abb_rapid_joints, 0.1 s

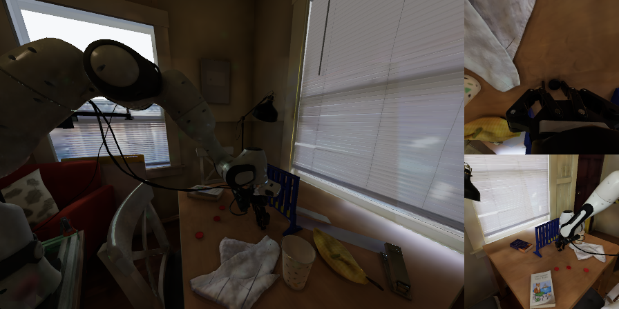R joints -14 46 -6 -100 5 154 10, 648 -238 13, 11 -6 -99, 53 85 1, 46. Camera 196 -511 453, 69 69 -24, 71 -71 0
MoveAbsJ [-14.5,46.1,-5.8,-99.9,5.3,154.4,9.7], vmax, fine, tool0;
g_MoveTo 46.0;

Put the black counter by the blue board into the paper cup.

MoveAbsJ [-13.7,46.3,-6.3,-99.9,5.2,154.9,11.0], vmax, fine, tool0;
g_MoveTo 45.6;
